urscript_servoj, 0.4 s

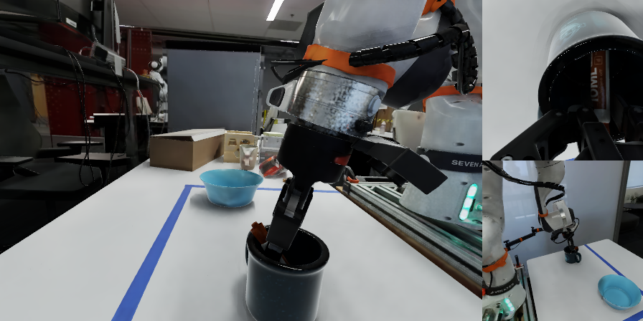R joints -8 16 29 -145 -60 159 101, 423 195 80, 22 -9 -97, 41 91 0, 24. Camera 500 466 258, -9 -97 -22, -100 8 6
servoj([-0.1324, 0.2716, 0.5095, -2.5343, -1.0510, 2.7825, 1.7579])
rq_move(186)

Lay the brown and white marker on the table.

servoj([-0.1102, 0.2716, 0.4892, -2.5343, -1.0510, 2.7895, 1.7597])
rq_move(255)
